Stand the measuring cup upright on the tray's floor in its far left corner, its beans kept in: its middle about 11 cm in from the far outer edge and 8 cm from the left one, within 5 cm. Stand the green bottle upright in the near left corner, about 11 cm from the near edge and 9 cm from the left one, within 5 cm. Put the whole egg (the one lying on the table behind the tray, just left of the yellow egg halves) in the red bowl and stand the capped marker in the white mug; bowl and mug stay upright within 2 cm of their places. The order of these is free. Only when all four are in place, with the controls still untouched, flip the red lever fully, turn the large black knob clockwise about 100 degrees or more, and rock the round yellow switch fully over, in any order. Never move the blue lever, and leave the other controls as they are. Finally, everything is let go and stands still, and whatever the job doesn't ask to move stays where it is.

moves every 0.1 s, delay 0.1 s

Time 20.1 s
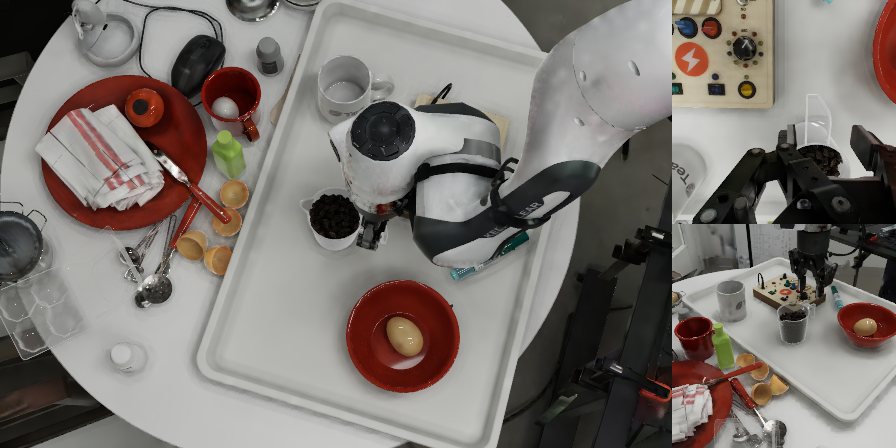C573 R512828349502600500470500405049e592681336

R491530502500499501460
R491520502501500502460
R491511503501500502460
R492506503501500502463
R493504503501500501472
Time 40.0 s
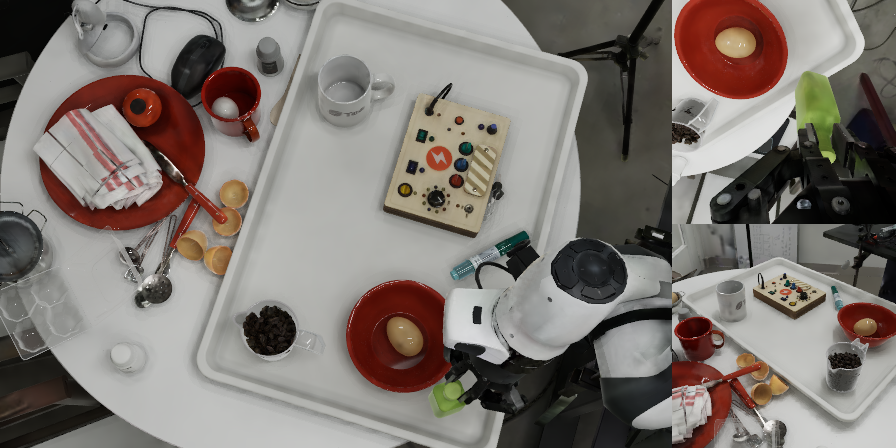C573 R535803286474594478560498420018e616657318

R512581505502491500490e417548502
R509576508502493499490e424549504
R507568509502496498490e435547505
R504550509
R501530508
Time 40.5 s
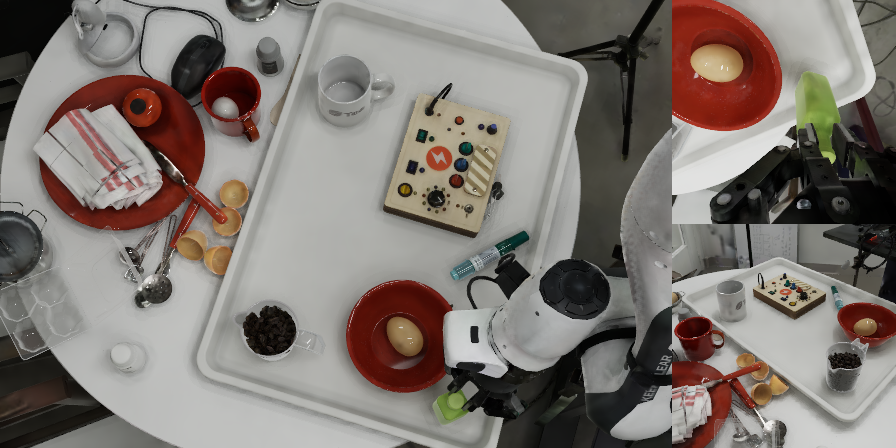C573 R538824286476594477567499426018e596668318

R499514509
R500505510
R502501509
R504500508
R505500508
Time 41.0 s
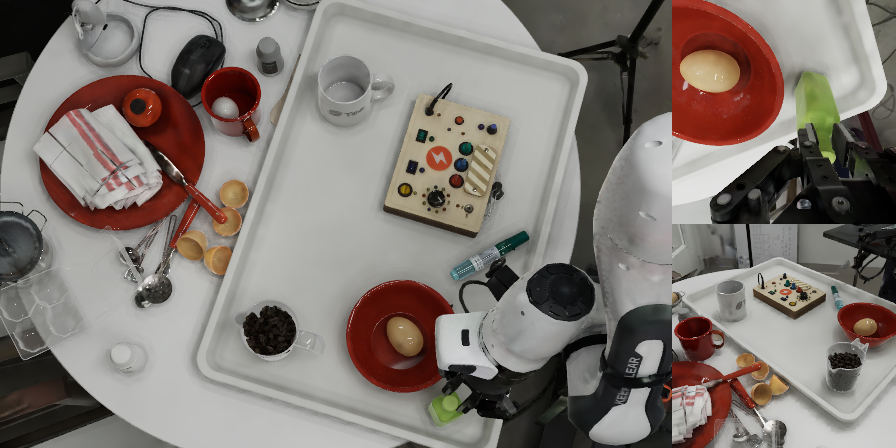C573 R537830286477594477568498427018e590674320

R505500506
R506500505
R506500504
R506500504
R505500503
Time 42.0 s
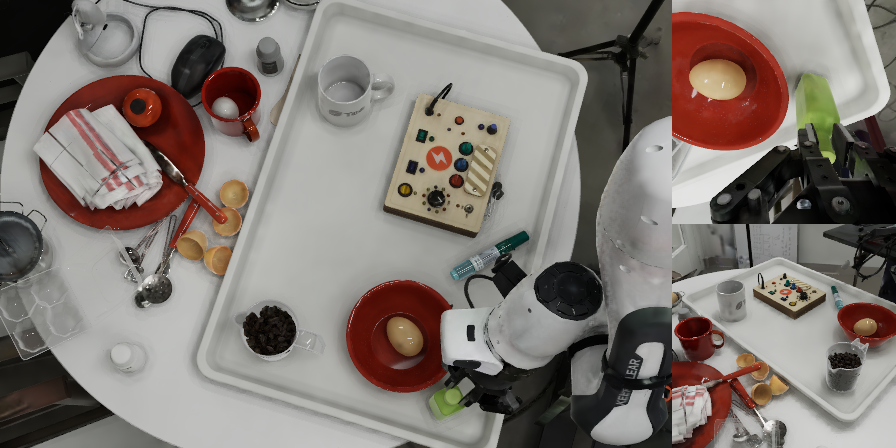C573 R538830288476595479567500425018e590674319

hold
hold
R501499499500499500522
R501499499500499500522
R501498499500500500522
R498496499500500500514
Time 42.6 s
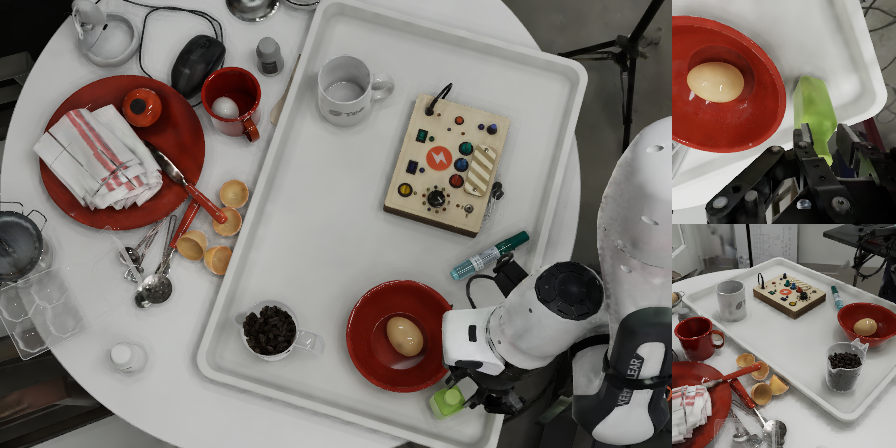C573 R539830288477595479567500426030e590673319

R497492501500500501505
R497487502
R498475505501501500500
R500465508502501498500
R501456517505503494500
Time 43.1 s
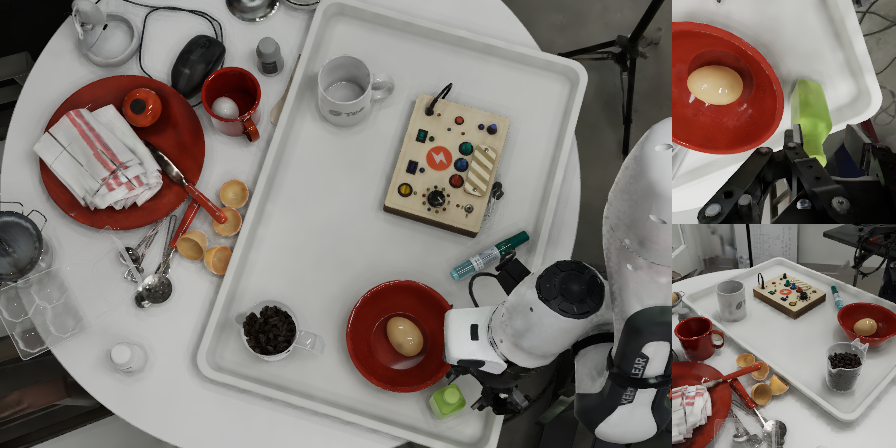C573 R540829289478595479568499426039e592671318

R503452526509505489500
R503464539515507483500
R501477548519509479500
R496501556521510476500
R492522561522510475500
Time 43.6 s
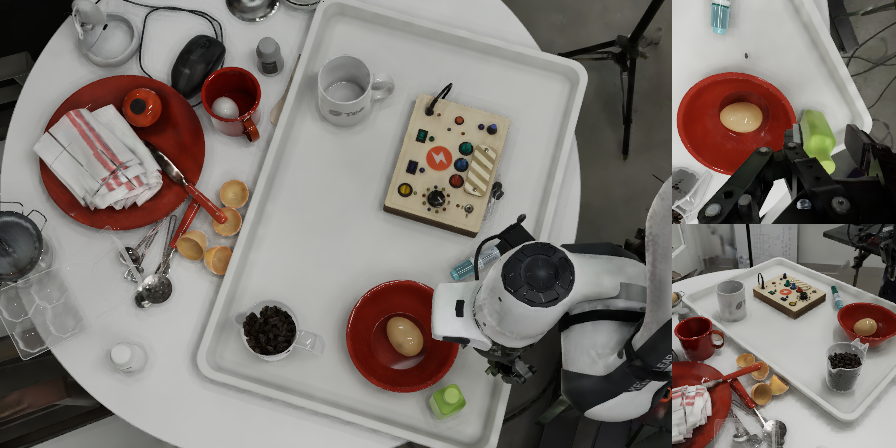C573 R545819301499600493563495423039e604660309

R490541567522510474500
R490555571523509473500
R488560567521508475500
R486560561520507477500
R485551547516505483500
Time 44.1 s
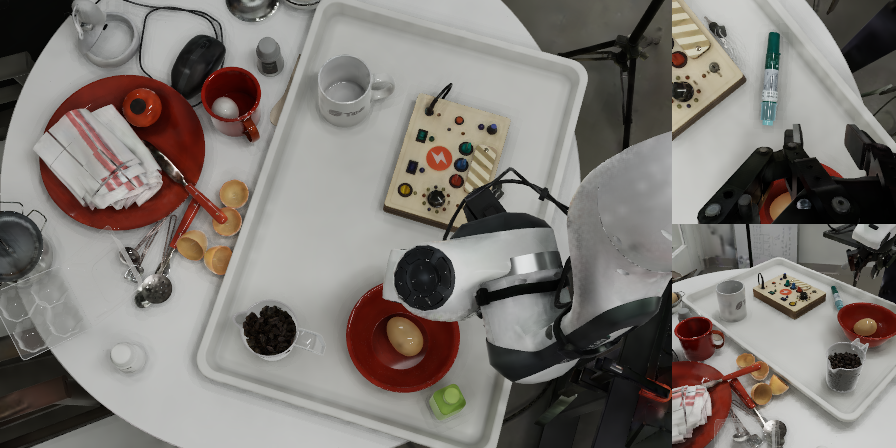C573 R548828325534593516552495415039e591668307

R484541537513504487500
R485528523510502493500
R485518515507501497500
R487512509505500500500e489516504
R489509506504499501500
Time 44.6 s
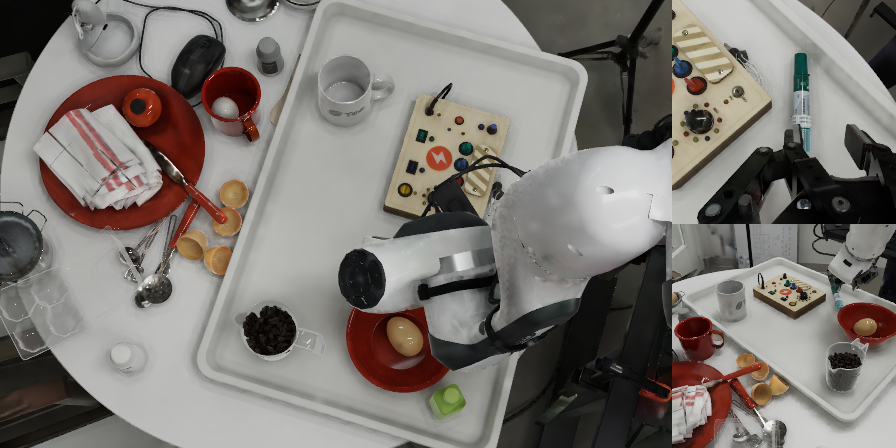C573 R547838334549584523548497412039e578682307

R491508505504499501500
R492509504503500501500
R493508502
R495507500
R497505500
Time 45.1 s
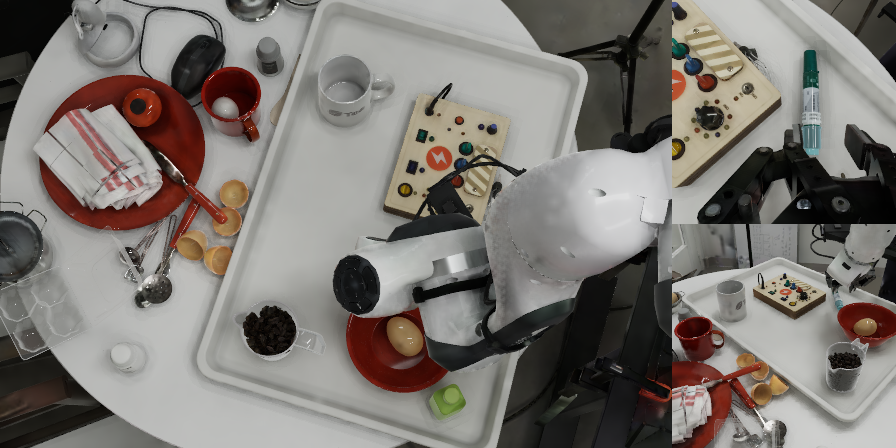C573 R545839336548584527548500413039e577684308

R499502500
hold
hold
hold
R501498499
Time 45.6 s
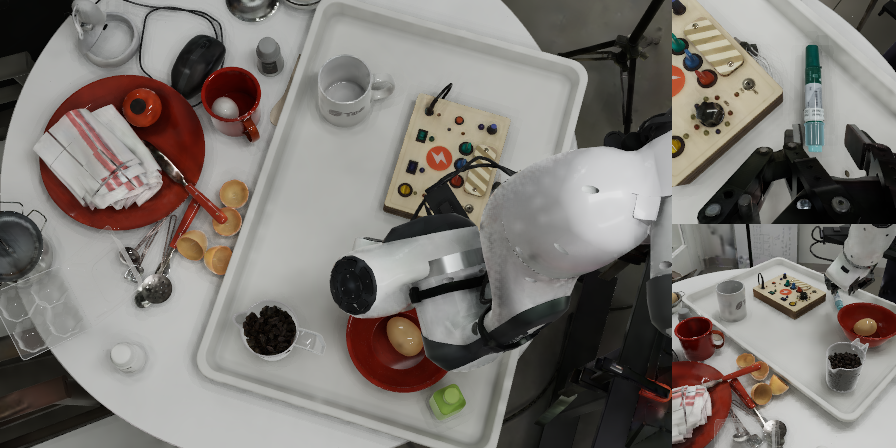C573 R544840336548584526548500412039e576685309

R501498499
R501498500
R501498500
R501498500
R501498500
R507511504
R514524509
R519533511
R519539512
R517540511
R510529508500501502460
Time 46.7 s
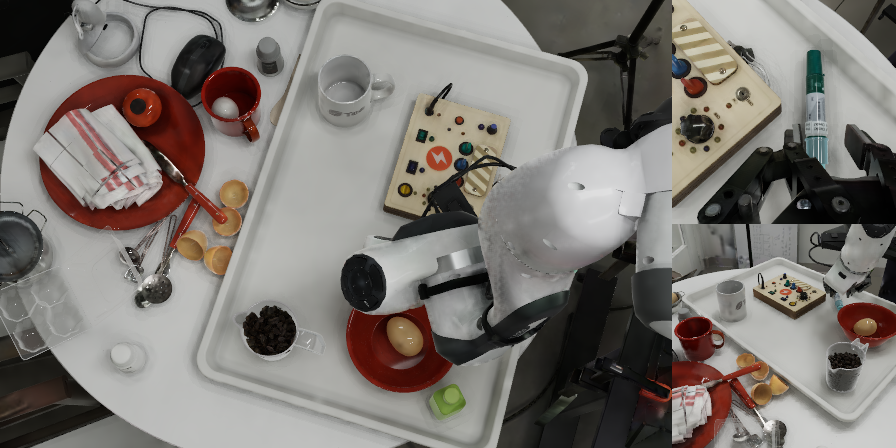C573 R549846339549583526548499412039e575688310

R504519505500500502460
R499511503500500502463
R496507503500500503472
R496506503500500503480
R496506503500500503480
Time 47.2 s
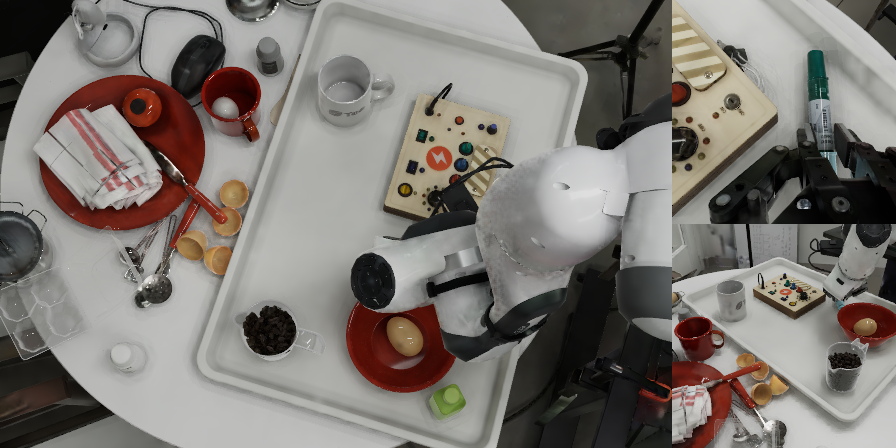C573 R552851339550583526548498412020e573692311

R496506502500500503480
R496506502
R497506501
R497506501
R497506501
R498482500
R499458500
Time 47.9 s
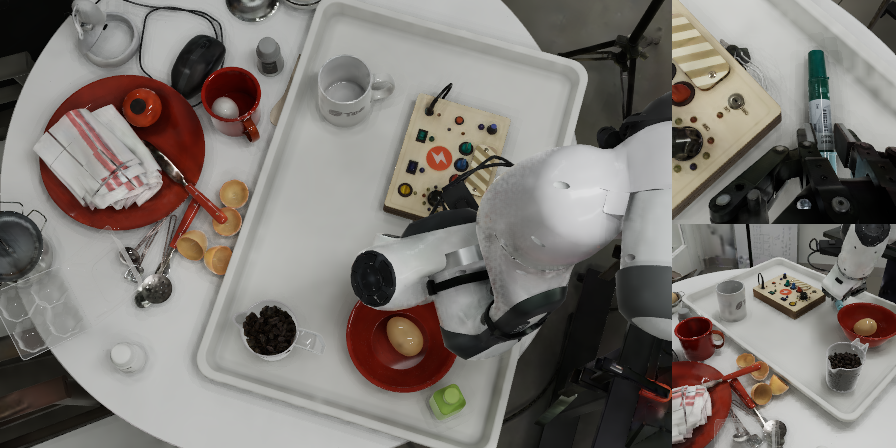C573 R552851340549583526548499412019e573691311

R500458499
R504464498
R510475498
R513484497499499497490
R513489497499499496490
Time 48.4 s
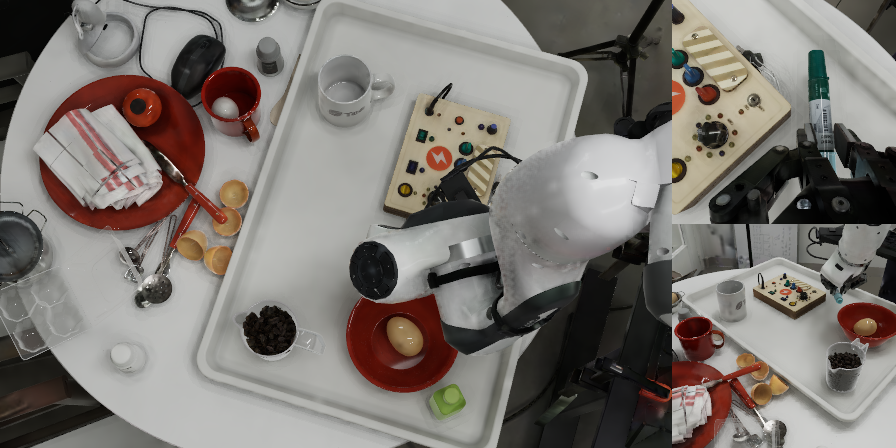C573 R548843341545585526547502412019e577685311

R511491498500499496490
R508491498
R504493498
R501495498
R500497498
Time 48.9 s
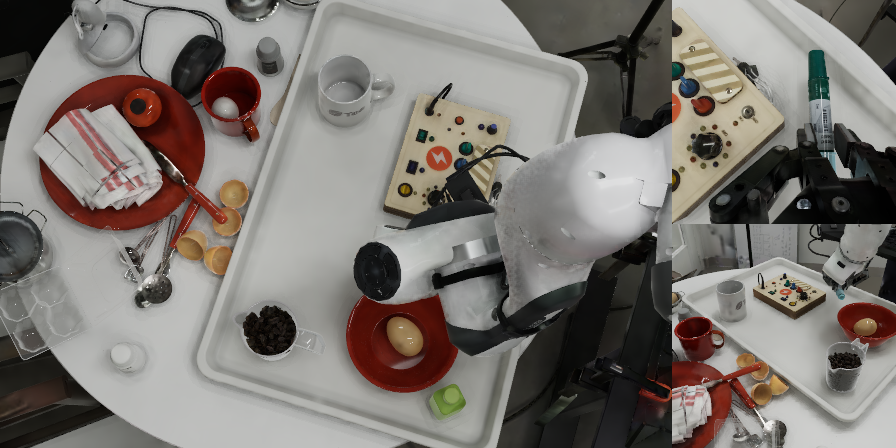C573 R551841340548584527548500412019e578683310

hold
hold
hold
hold
hold
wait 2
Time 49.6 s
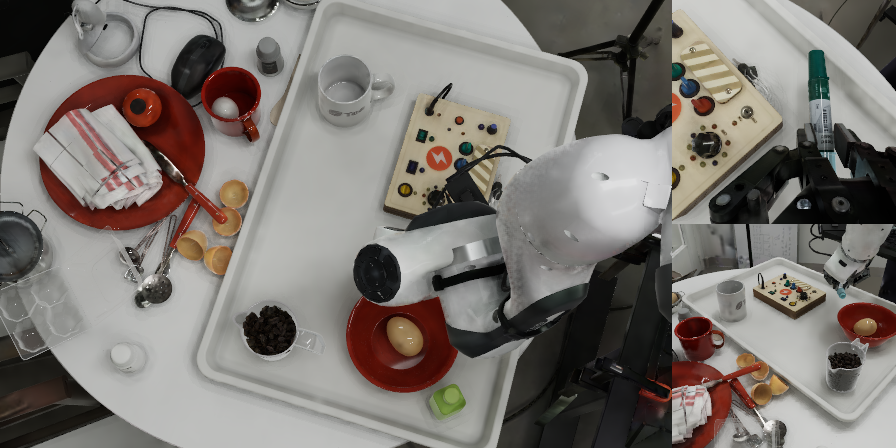C573 R551840340548583527548500412019e578683310

hold
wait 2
R496498505500501503490
R492495509500503505490
R480487522499507512490
R469479533499511519490
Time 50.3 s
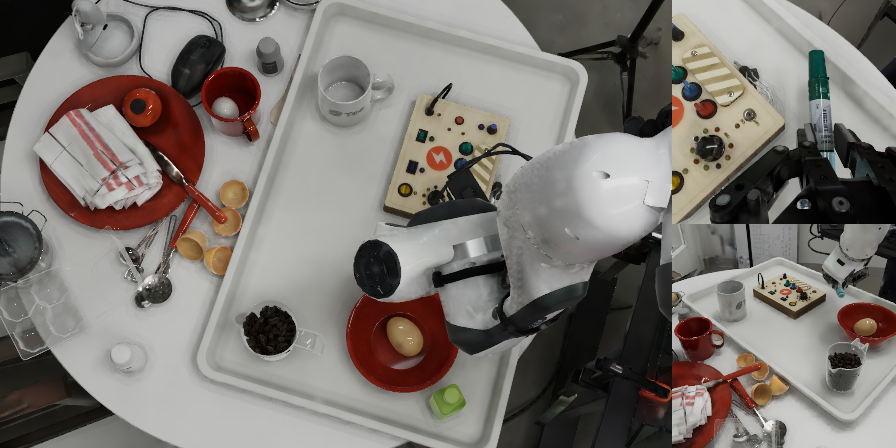C573 R551839341547584526547501412019e579682311

R457470549499516527490
R450464560499519533490
R447460565499521536490
R447458566499522537490
R447458563499522537490
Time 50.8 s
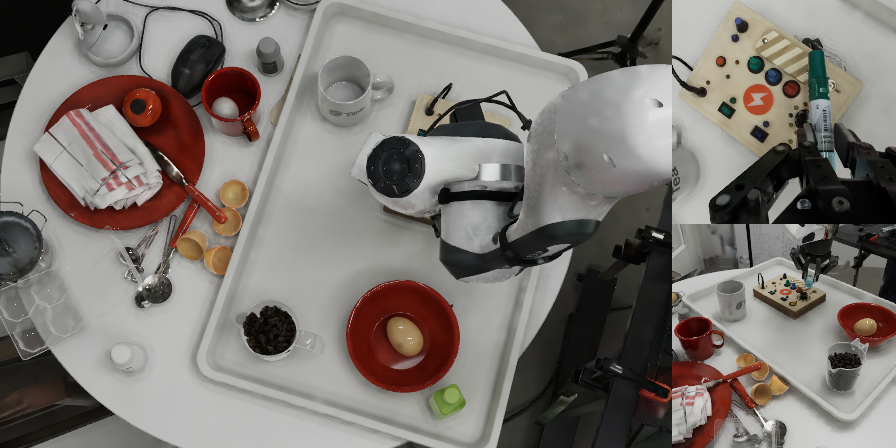C573 R533829362520596519524514404019e587676318

R446458562499522537490
R444458560498522537490
R441459561498521537490
R439459563499521537490
R438459566499521538490
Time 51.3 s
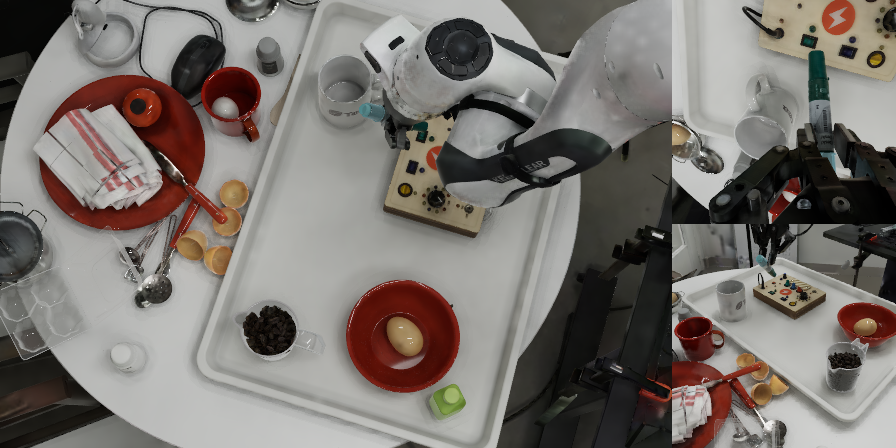C573 R514812387479596519487516402019e596674330

R442472561499521536490
R447484557499520534490
R459507543499516528490
R468524530499514524490
R481542515498510517490
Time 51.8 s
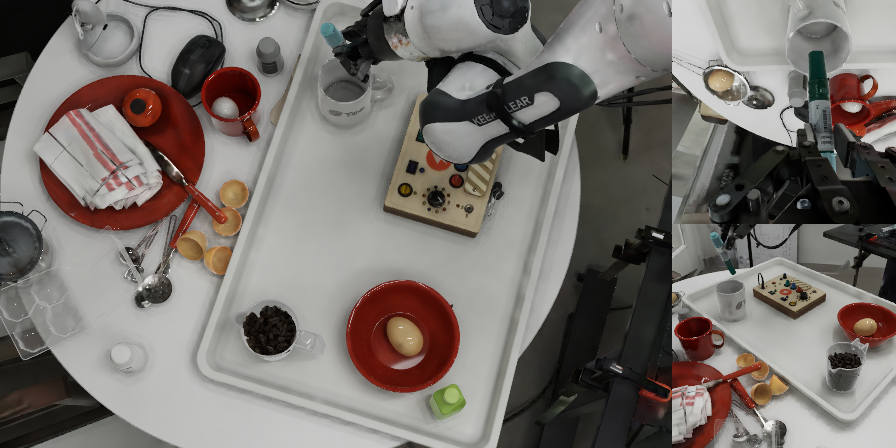C573 R499802407449581529460507409019e599681342

R491552505498507512490
R496554500498504508490
R498550499499503507490
R497540500500502506490
R496531501500501506490
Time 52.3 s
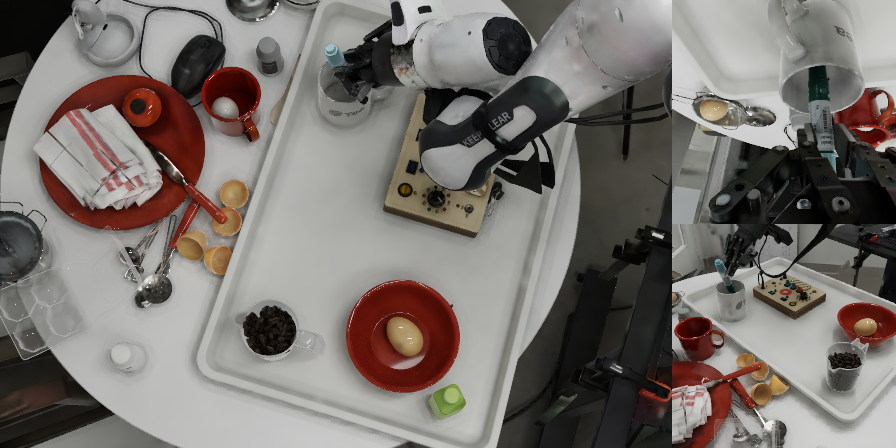C573 R500821407445577531453502412019e595695351

R494520503500501505490
R493511505501500505490
R492504505501500504490
R492500505501499504490
R493499505501499504490
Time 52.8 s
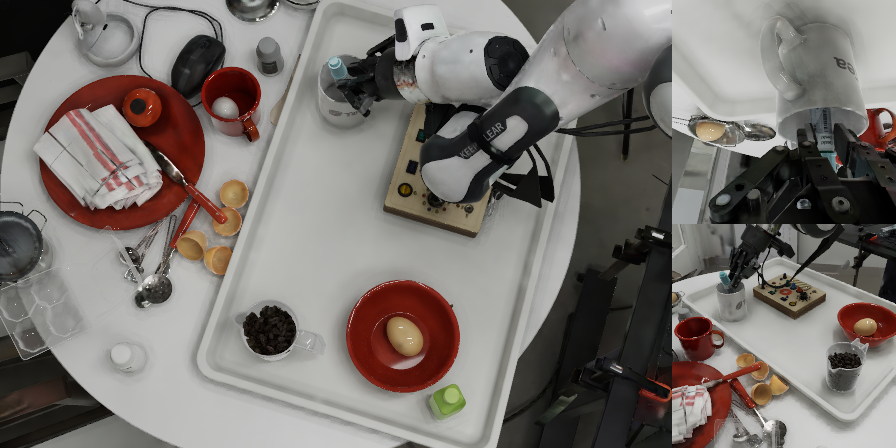C573 R501829406444577531452501412019e593702353

R493499504501499504490
R494499504501499504490
R494499503501500504490
R494500502500500504490
R495501501
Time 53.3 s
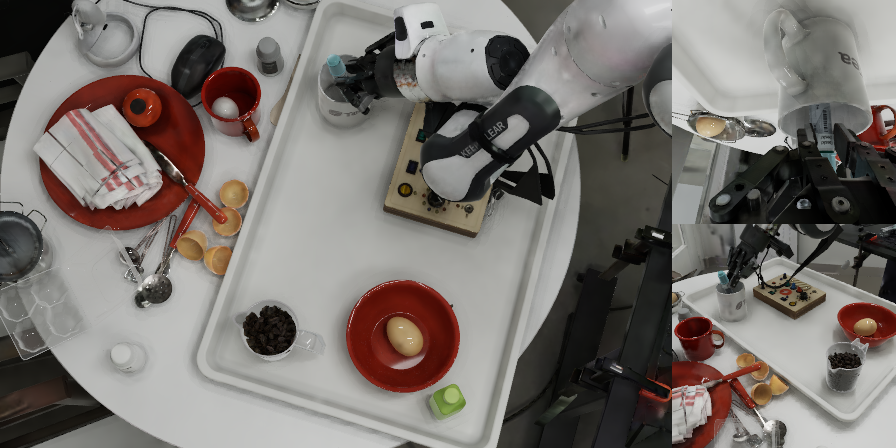C573 R500828407443576532453501412019e593703354

R496500500
R498499500
hold
hold
hold
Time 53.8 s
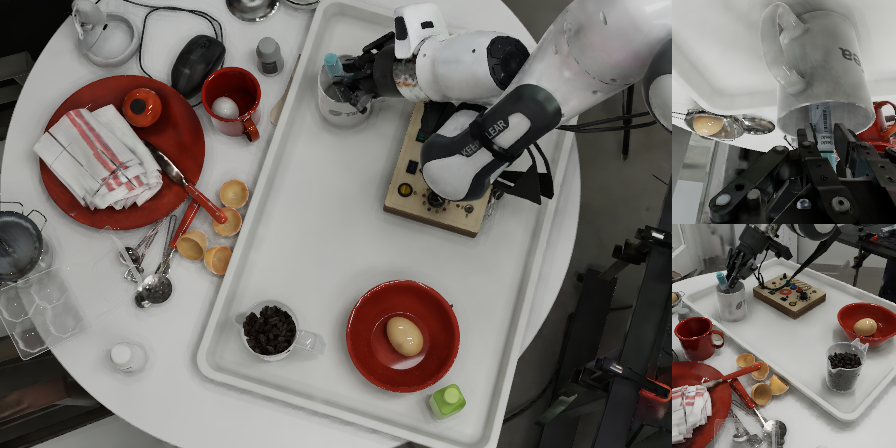C573 R499829407441574531453500412019e594705355

hold
hold
hold
R502499499500500499517
R502499499500500499517
R503498499500500499517
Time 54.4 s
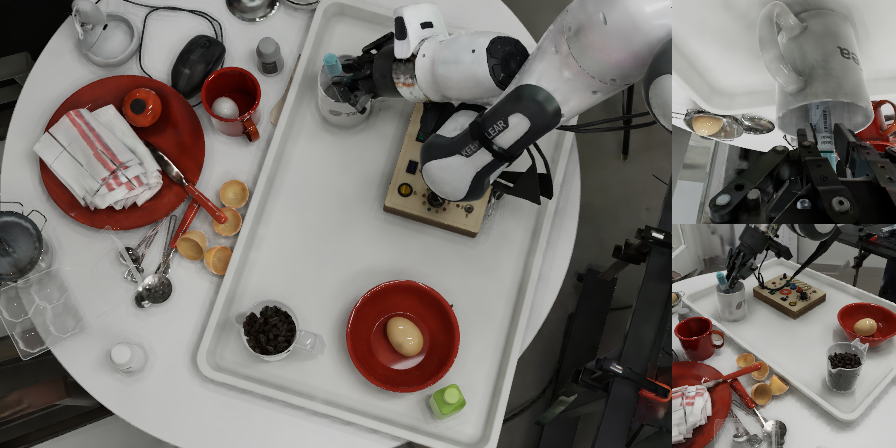C573 R499829407441574531453500412023e594705355

R503498499500500499510
R505495497
R508491496
R514483492
R521475489
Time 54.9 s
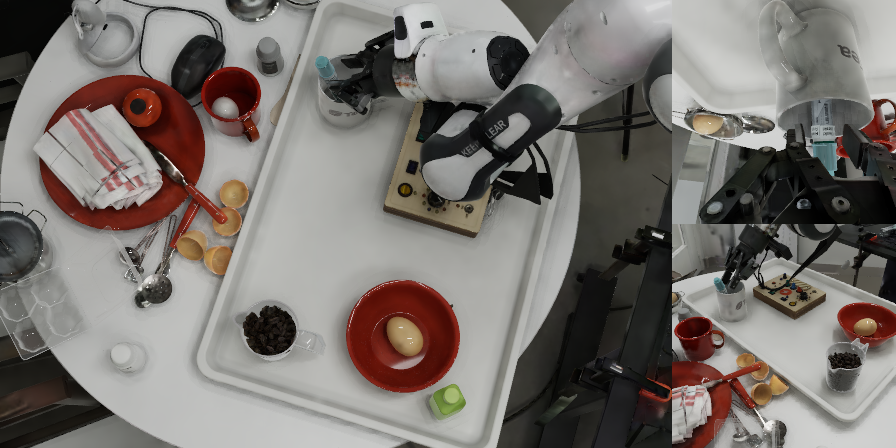C573 R499828407440574532453500412036e594703355

R527461484499499496500
R532450480497498493500
R533446471495497489464
R535448463493495485463
R539465449492495482466
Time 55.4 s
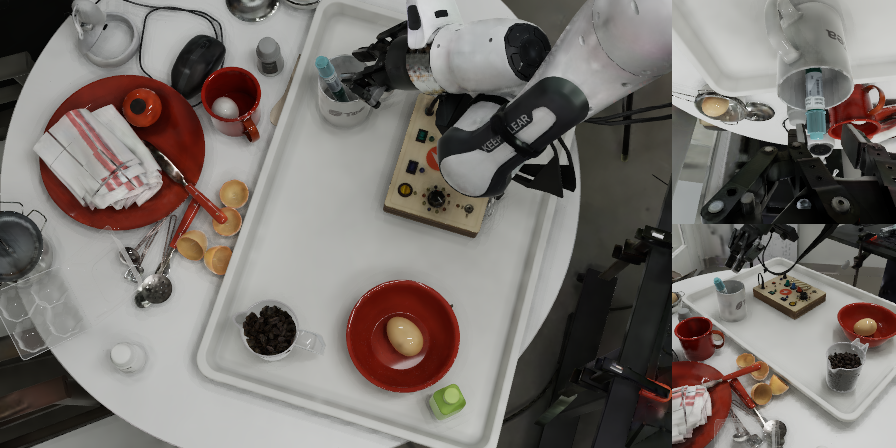C573 R504815404443576530454501411029e598690350

R543481438492494481476
R547504428492494480486
R550521423492495480495
R547535431492496480500
R541543440492496480500
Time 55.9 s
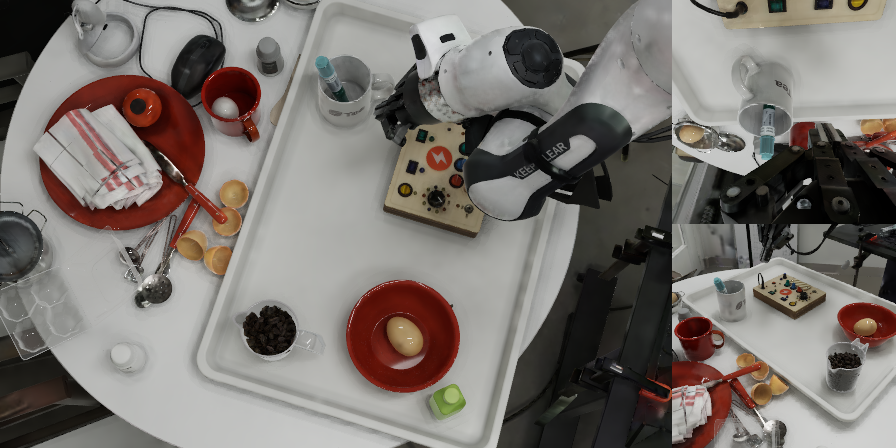C573 R515813381458589518463501407000e601675338

R532552459493496481500
R523559474494496483500
R514561489496498487500
R506562498497499490500
R500550503498499493500
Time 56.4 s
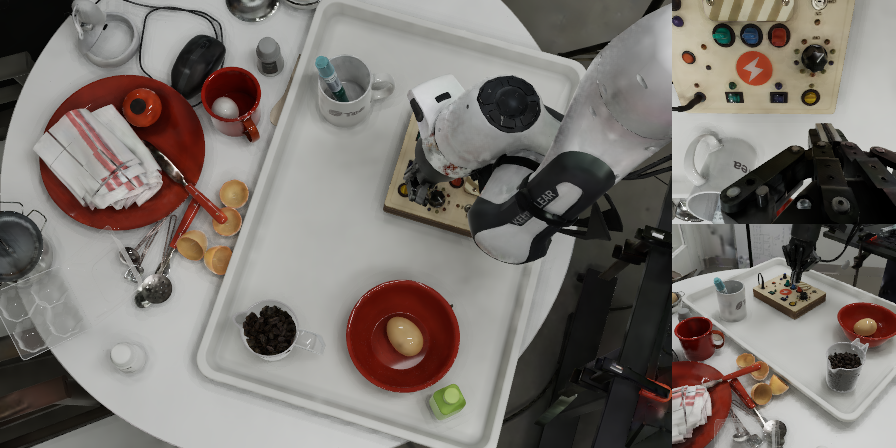C573 R525831366476597508469500405000e594678333

R497538504499500495500
R496523505499500497500
R497512504
R498506503
R499504503
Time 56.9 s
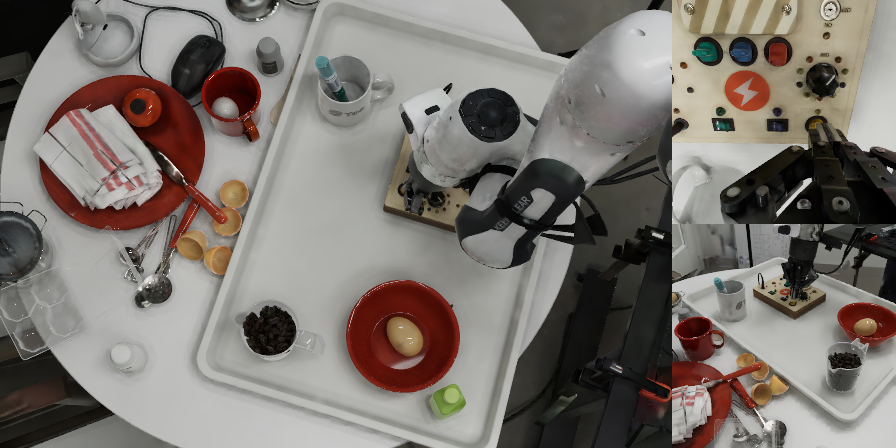C573 R525842366479598507469500405000e588686336

R500503502
R501504502
R501504501
R501503501
R500502500
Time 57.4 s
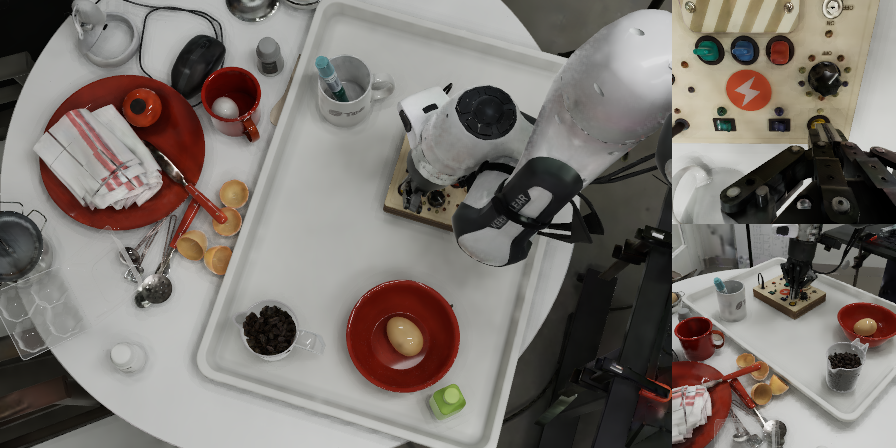C573 R524842367480598506468500405000e588687336

hold
hold
hold
hold
hold
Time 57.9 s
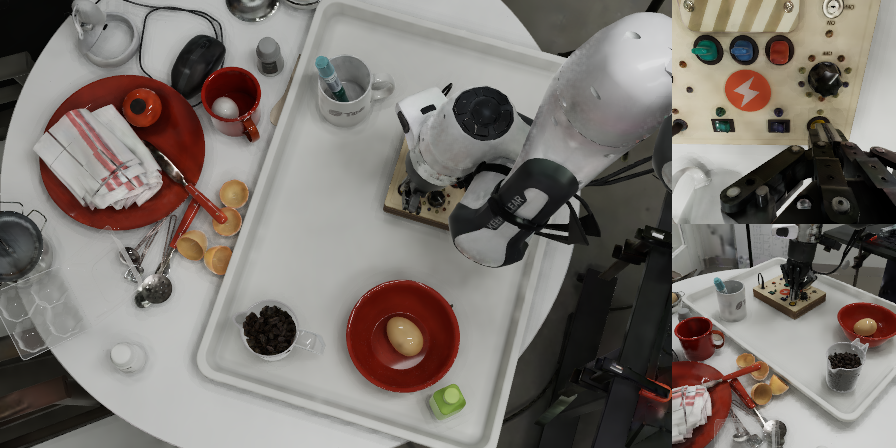C573 R524843367481598506469500405000e587687336

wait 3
R501502500
R501505501
R501507501
R500508501
R499507501
R498506501
R498506501
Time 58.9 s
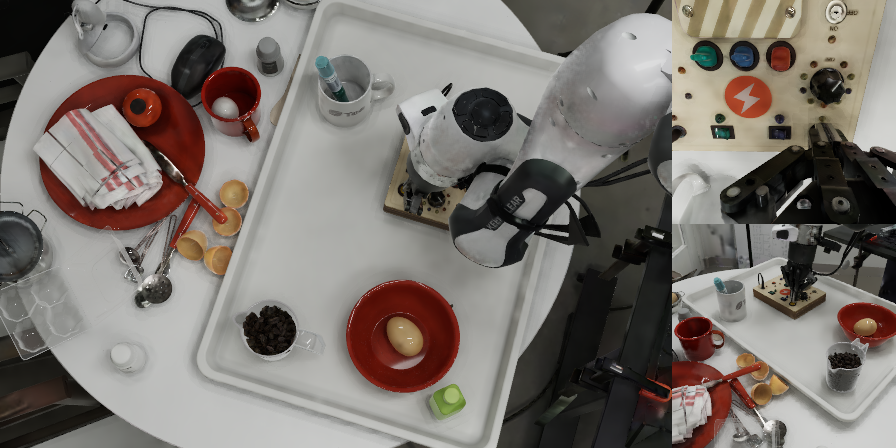C573 R525845367481598506469500405000e586688336

R498506501
R498505501
R498505501
R498504501
R498504501
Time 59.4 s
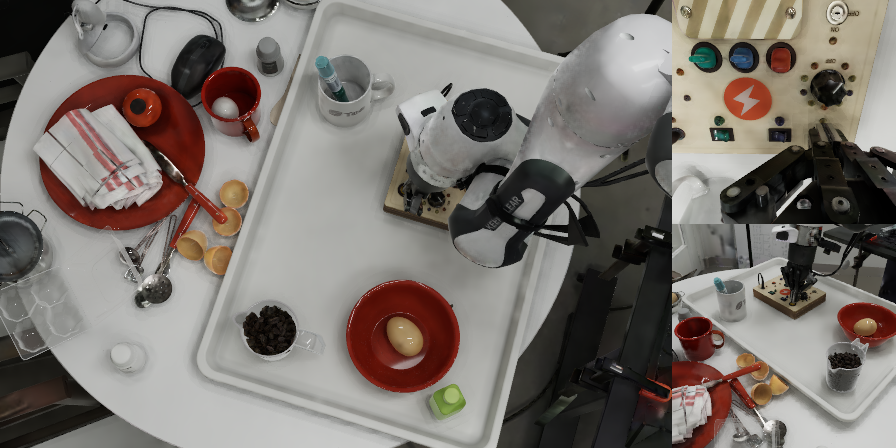C573 R525845367482598506469500405000e586689336

R498504501
R498504501
R498504501
R498504501
R498504501
R499504500
R499504500
R500504500
R500504500
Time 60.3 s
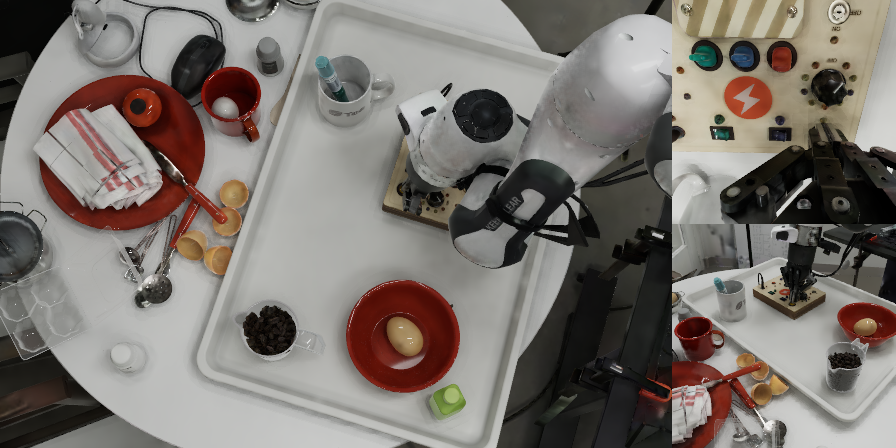C573 R525845367481598506469500405000e586689337

R502490504
R505476508
R518477514
R528479518
R536482516
R531484508
R525489498
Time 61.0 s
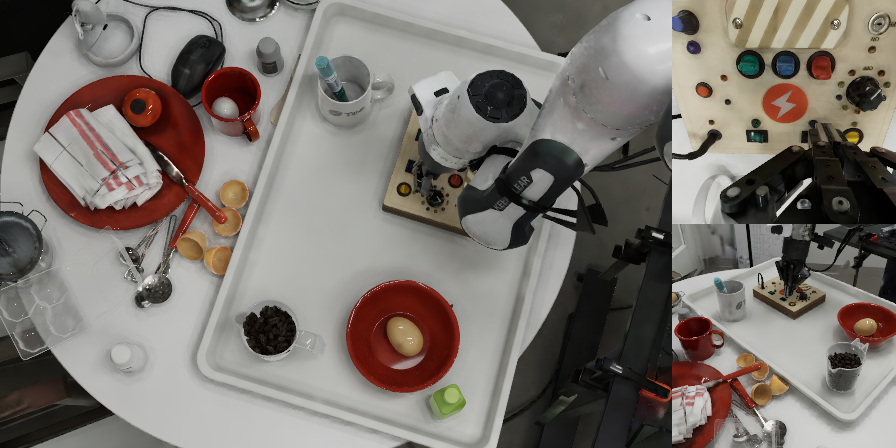C573 R530844375481598508468501405000e589688339

R518493491
R515496487
R511495487
R511493489
R512492491
